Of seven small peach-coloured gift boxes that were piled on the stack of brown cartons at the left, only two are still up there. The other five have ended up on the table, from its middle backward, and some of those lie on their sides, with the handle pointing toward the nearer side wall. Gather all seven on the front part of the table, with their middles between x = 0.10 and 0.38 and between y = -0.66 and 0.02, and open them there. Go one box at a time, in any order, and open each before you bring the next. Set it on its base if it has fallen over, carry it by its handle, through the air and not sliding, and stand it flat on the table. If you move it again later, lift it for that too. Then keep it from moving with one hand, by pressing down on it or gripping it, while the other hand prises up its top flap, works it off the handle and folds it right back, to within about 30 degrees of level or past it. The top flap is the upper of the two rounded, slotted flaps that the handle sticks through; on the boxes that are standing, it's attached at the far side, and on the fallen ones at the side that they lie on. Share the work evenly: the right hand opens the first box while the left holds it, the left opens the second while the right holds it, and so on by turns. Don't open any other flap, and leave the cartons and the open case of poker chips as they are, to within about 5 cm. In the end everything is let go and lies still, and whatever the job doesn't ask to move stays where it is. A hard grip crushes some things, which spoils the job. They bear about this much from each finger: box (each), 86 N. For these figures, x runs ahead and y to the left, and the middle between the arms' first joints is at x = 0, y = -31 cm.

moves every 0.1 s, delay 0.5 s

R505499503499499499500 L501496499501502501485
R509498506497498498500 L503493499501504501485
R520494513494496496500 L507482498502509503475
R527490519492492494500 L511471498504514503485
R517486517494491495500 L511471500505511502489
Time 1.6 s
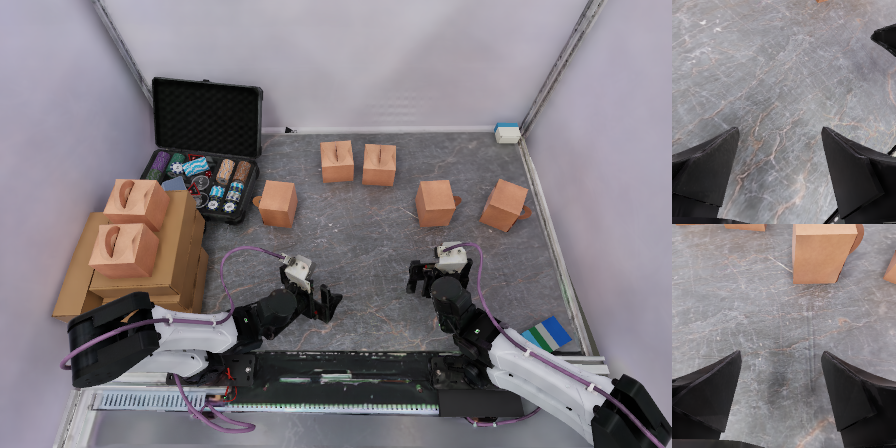C560 R553719344495534594600501505085 L490722331560536571580472446084

R512482518495486495500 L513467500505513502485
R509485519493482494500 L513471497505515505486
R520484523491483493500 L514467497505517506489
R526480527491484493500 L516460498506519504485
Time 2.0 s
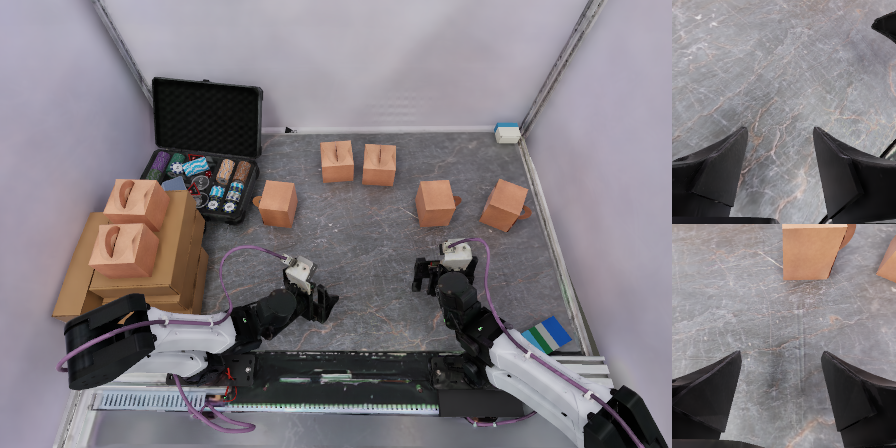C560 R561721347499540592600499501085 L490721330563539567577474442056

R522478527492481493500 L515460497506520505485
R522478527492480493500 L514463495506520506489
R524479527492480493500 L513463494506520506485
R526480527492481492500 L513462493507521505486
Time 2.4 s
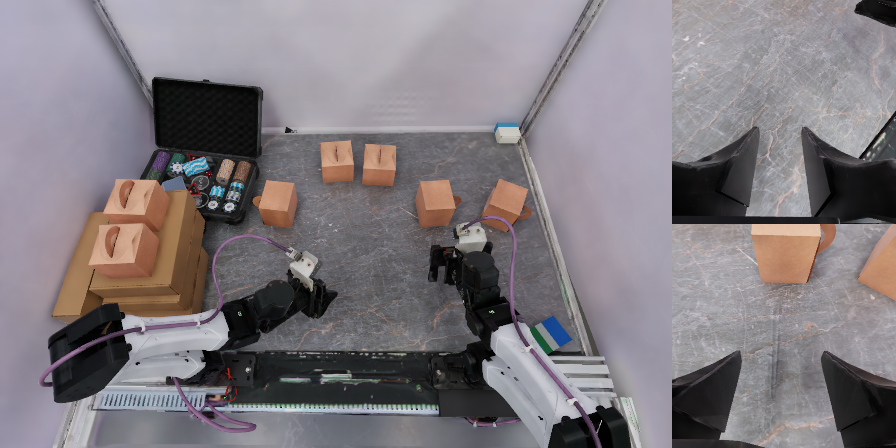C560 R568719351497547588600496506085 L493715330569538562572478434042

R527481525492482492500 L512462494507520505489
R528480525492483492500 L512461494507520505485
R530482524492484492500 L513460493507521505486
R531484523491485492500 L512463494506521505492
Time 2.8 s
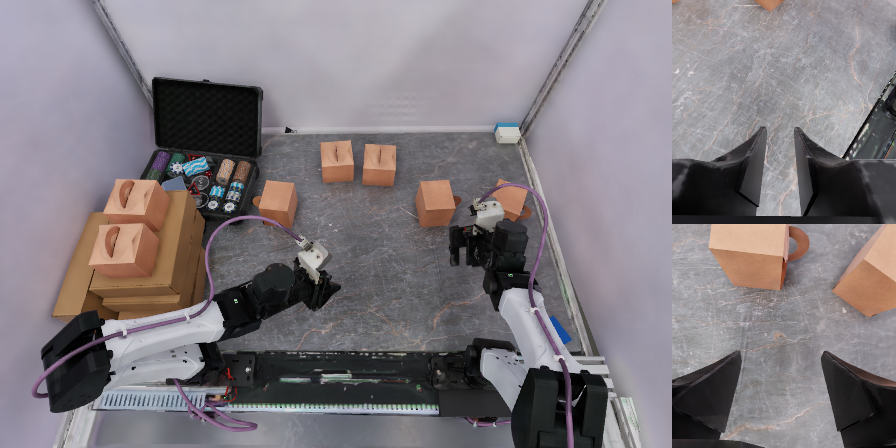C560 R581715360492560579598492516085 L498704329577540550559484421024

R532486522490485492500 L511468494505519505500
R532487521490485493500 L509472494505517505500
R530488518490486493500 L508475493504516504500
R520491511492489495500 L505479495504512503500
